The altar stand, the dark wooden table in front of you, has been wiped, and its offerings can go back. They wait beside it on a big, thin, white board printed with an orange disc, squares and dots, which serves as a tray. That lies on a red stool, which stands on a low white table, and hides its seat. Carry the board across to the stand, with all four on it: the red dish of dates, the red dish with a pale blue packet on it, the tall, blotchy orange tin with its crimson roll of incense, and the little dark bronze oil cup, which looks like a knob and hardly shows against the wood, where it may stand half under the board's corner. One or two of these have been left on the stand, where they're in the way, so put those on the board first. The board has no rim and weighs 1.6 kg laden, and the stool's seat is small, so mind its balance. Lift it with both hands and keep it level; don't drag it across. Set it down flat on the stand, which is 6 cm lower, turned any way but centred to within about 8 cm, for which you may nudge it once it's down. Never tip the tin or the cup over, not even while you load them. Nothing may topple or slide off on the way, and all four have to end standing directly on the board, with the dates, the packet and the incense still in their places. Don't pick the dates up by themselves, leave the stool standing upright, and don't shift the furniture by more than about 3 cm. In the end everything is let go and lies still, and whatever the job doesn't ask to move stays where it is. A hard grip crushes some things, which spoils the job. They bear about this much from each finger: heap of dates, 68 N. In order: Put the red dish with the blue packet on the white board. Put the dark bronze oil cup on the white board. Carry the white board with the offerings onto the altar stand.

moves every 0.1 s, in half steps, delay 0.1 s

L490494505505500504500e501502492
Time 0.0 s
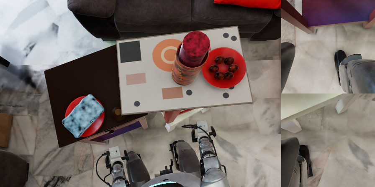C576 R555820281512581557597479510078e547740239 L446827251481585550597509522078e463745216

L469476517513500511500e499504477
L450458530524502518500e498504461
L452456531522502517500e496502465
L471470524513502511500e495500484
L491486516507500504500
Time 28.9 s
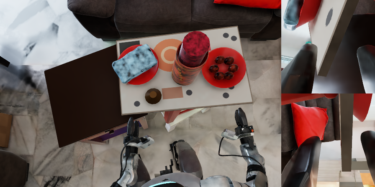C576 R580759295482501598500400501037e577725221 L475756285505517598529594483038e453741200

L494508498516494535500
L493508502522492543500
L497506503524494543500
L495504503516496530500
L496504499507498517500
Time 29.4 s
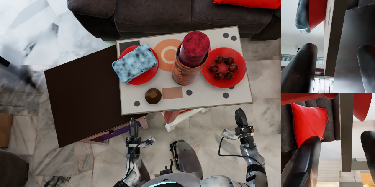C576 R580759295482501598500400501037e577725221 L475758285499503600505600497038e455743201

L497500497503498505500
L496500499
L494500498
L494502498
hold
hold
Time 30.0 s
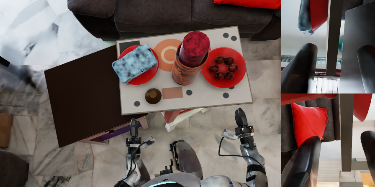C576 R580759295482501598500400501037e577725221 L475758285499501600501600499038e456743202

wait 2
R496494518 L496496520
R493486536 L494492538500496500500
R487486559502498501500 L491496560498494499500
R486488571 L490502572498492499500
R485498573499498502491 L488506578496490499490
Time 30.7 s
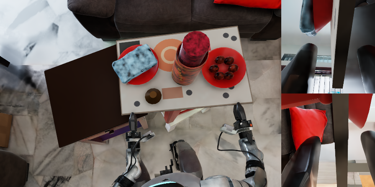C576 R578757302481500598500400500037e577725225 L474756292496499600500600501038e457744207

R487508561496500501491 L488510572496490499490
R490510543496500501495 L491510549496494499494
R496508520496500499487 L490510524496496501486
R499508504496498499487 L495502509498500499486
R496504501498498499486 L498496506501500498485
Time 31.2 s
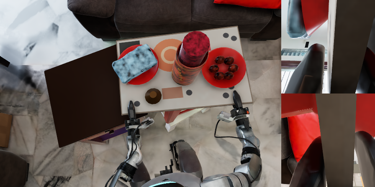C576 R577757313481501598500400501021e574727234 L472758303491501600499600499021e460744218

R497500501500498500492 L500496506501500498491
R497496503502498501487 L500496506501500498485
R495496503502498501488 L501498504499500497488
R495498503500498500489 L499500504498500499488
R495498503500498500489 L499500502498500499488
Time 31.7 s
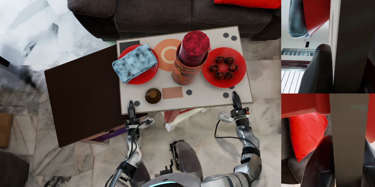C576 R577757312481501598500400501012e574727235 L471757303491501600500600499012e460744218

R497500503
R497494501 L499494502
R497490501502500501490 L500490500502500501490
R496480501 L502478501
R497470501506500502490 L502468501506502502490
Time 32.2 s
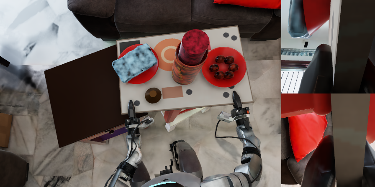C576 R577756313481501598499400501012e575727234 L471757304491502600500600498012e460744218

R497460501506500502490 L502458501506502502490
R497452501508500502490 L504448499508502501490
R499446504510500503490 L506444500510502501490
R500446506511500504490 L506444502512500502490
R502452507513500504490 L505450504514500502490
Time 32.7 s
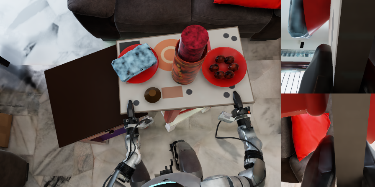C576 R576753312480506598499400506012e577725230 L471754303491506599501600494012e458744217

R502458507516500503490 L505456504516502503490
R500462506516502503490 L505458504518502504490
R499462508516502503490 L505460506518502504490
R501464509516500503490 L505460506518500504490
R501464509516500503490 L505460506518502504490
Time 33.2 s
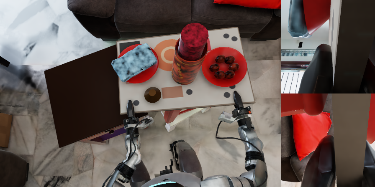C576 R576752311480507598498400507012e578724229 L471753303491508599501600492012e458744217

R501466509515500505490 L505462506516502503490
R501466509515500505490 L505464506516502503490
R502472507511502504490 L503472505512500502490
R500482506508502502490 L501484503508500501490
R499492504 L500494500
